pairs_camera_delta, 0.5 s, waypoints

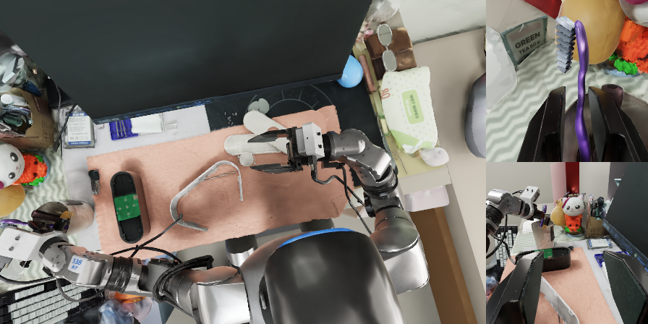R 22 -15 504, -100 9 -1, -9 -99 14, 43. L -466 143 607, -83 -28 48, 41 -90 18, 17. Camera 743, 0 -8 -100

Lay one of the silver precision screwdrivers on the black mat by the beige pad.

R: position x=+0 y=+0 z=+0 rotation rx=-0.1 ry=+0.0 rz=-0.3 grip=+1 | L: position x=+31 y=+12 z=-42 rotation rx=+0.2 ry=+0.0 rz=-0.2 grip=+1
